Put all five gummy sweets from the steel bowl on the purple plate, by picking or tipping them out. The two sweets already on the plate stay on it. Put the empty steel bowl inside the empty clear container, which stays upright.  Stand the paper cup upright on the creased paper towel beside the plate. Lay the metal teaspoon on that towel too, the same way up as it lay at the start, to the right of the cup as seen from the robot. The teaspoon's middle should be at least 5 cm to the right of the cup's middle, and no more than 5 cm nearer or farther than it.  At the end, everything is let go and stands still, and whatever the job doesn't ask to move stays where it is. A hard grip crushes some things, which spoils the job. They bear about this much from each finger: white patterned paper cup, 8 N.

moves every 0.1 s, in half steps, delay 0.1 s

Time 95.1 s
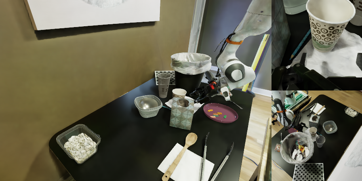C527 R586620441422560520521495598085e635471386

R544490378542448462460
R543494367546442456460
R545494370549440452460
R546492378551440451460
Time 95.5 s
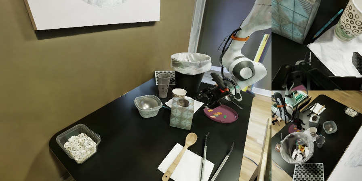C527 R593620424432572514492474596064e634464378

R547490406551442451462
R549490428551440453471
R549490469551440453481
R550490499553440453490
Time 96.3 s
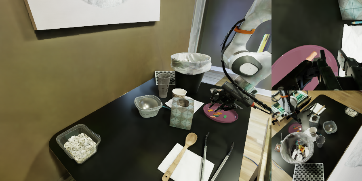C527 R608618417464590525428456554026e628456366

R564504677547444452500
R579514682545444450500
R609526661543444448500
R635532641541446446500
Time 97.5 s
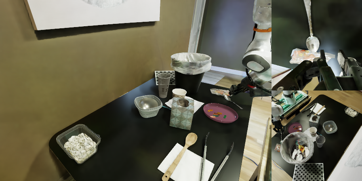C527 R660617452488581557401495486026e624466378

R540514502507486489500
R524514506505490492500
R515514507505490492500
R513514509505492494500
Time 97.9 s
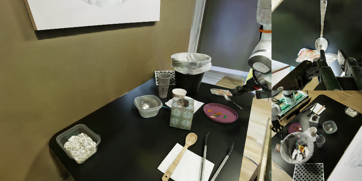C527 R664617451488580558401497484026e625467379

R513514507503492494500
R515514507503492494500
R515512507503494494500
R511510509503496494500
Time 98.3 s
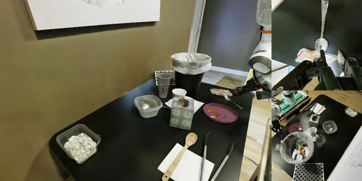C527 R665618451488580558402498482026e625468380

R507506509
R499504508
R496500504
R496500502
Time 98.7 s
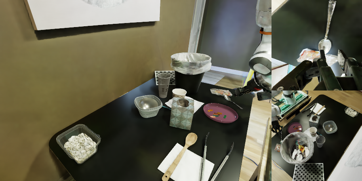C527 R666619452488580559402500480026e625469381

hold
hold
hold
hold
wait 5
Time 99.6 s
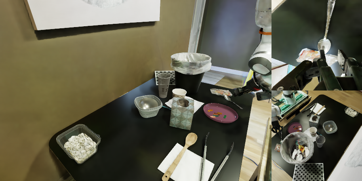C527 R665619452489580559402500480026e625469381

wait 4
R499516508
R498534518500502502500
R500552522
R504566526
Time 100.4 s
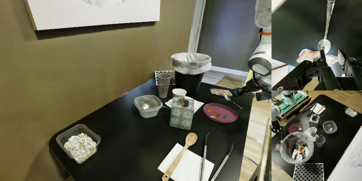C527 R665621453489580559402500482026e624471383

R504572522
R506570519500502500500
R505560515
R505548513
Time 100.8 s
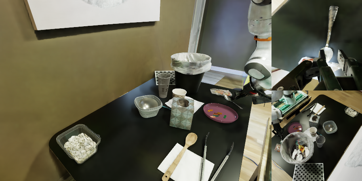C527 R665629454490580559401500483026e623477387

R503536512
R503526512
R503520510
R503518510
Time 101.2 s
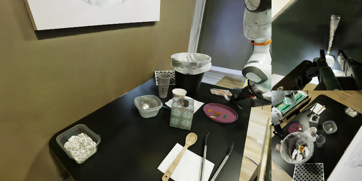C527 R665632454491581558401500484026e621480390

R503518508
R503520508
R503520508
R501520508
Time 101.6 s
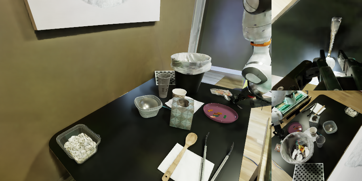C527 R665634454491581558401500484026e621482391

R501518508
R501514508
R501512508
R501510510
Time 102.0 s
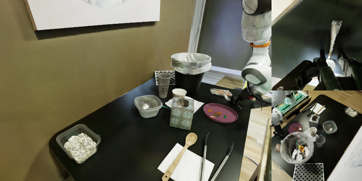C527 R665635454491581558401500484026e621483391

R501508510
R503508506
R504508502
R502508500
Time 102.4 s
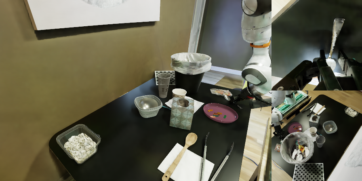C527 R665635456490580560401500483026e621483392

R500508498
R500502498
R500494498
R500494498
R500494498
R500494498
R500494498
R500494498498498500475
R500494498498498500475
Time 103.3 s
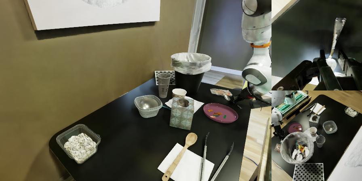C527 R666635456490580560401500483024e621483392

R500494498498498500477
R498496498498498500487
R498494498
R498496498
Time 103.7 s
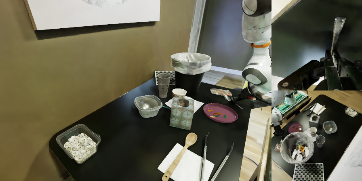C527 R666635456489580559402500482005e622483392

R498496498
R498496498
R498496498
R496496500
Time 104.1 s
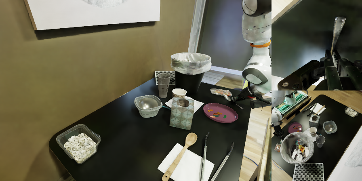C527 R666635456489580559402501482005e622483391

R496496498
R496478498
R496460496
R496438498
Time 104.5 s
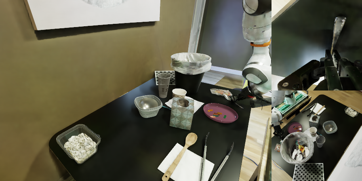C527 R666633456490580559402500482005e622481390

R496422498
R494428497
R494440495
R493464493
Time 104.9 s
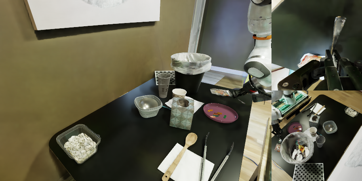C527 R666623457490580559402501482005e623474386

R495482491
R495496491
R495502493
R496502496
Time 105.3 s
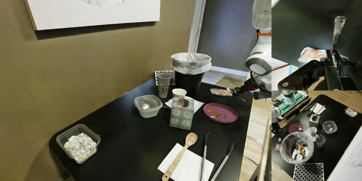C527 R666620456490580559402500482005e624471383

R496502498
hold
hold
hold
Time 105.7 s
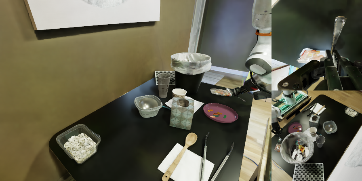C527 R665621456489580559402500482005e624471383

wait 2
R478500502502494502496
R453498504502490502496
R411496506502478502496
R375492508500470500496
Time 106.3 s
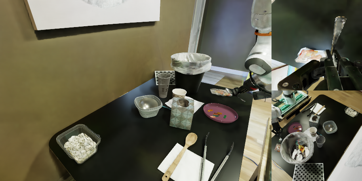C527 R662621456487580558402500479005e622471382

R340488509502460500496
R323486507502454500496
R317484505502452498496
R319482505502452496496
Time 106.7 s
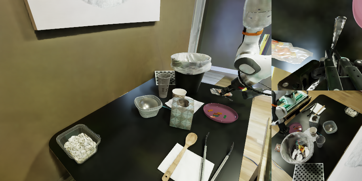C527 R636620457474580554409497460005e616469378

R324482509503452494496
R328482514503452494496
R344488517503456494496
R360494517502462496496
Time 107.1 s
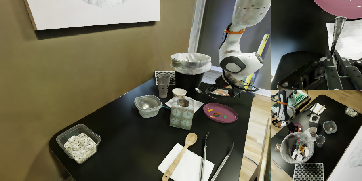C527 R608617457462580547421498438005e611468374

R389512522502472498496
R415530524502480498496e458540514
R445556529500490496496e453558528
R463578533498494496496
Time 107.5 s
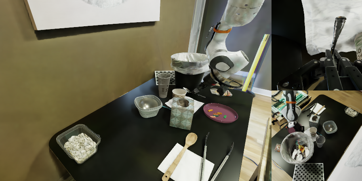C527 R593617459456579542430499429005e607470374

R471584533
R475580536
R477572534
R477562532
